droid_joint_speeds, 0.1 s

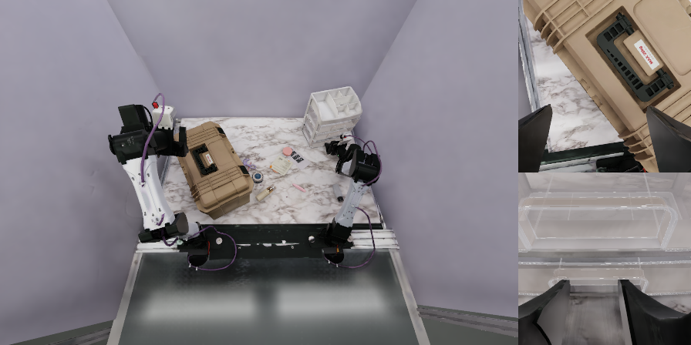R joints -20 134 63 64 -35 -5, 550 -403 30, 96 26 -10, 26 -97 0, 44. L joints 17 80 118 -85 19 19, 269 339 371, 70 -12 -71, -17 -99 0, 86. Camera -173 42 953, 49 -2 -87, -2 -100 1

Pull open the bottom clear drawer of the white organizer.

[0.03, 0.02, 0.09, -0.06, 0.01, 0.00, 0.49, 0.00, 0.00, 0.00, 0.00, 0.00, 0.00, 0.00]
